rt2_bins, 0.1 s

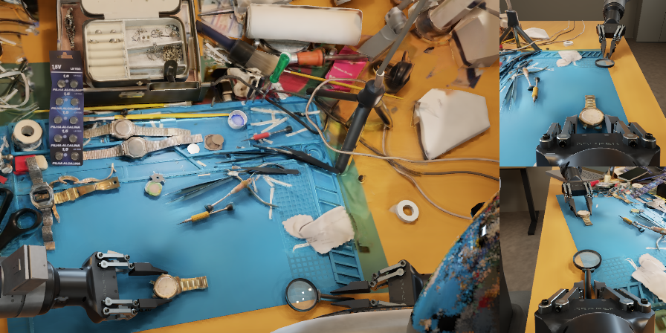R 246 -154 10, 10 84 -53, 99 -12 0, 15. L 274 108 9, 10 -89 -44, -99 -11 0, 41. Camera -7 201 947, 44 -22 -87, -10 -97 20

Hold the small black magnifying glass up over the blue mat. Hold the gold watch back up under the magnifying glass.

0 128 128 131 128 128 128 255 128 129 130 130 128 128 255
